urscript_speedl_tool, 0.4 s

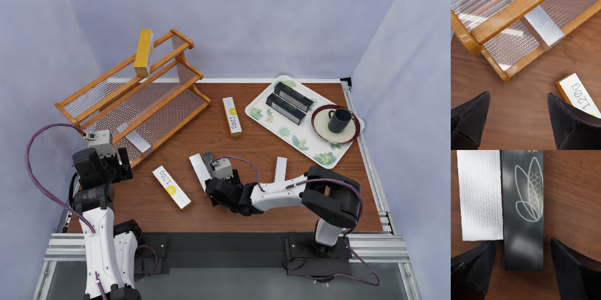R -4 935 365, -29 69 67, 91 0 40, 66. L -347 792 390, -15 57 81, 98 0 18, 69. Camera 966, 1 87 49, 100 -1 0

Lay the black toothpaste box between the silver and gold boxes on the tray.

speedl(in_tool([-0.003, 0.001, 0.000, -0.01, -0.01, -0.01]), a=5) # right
rq_move(181) # right
speedl(in_tool([0.000, 0.000, 0.000, 0.00, 0.00, 0.00]), a=5) # left
rq_move(48) # left
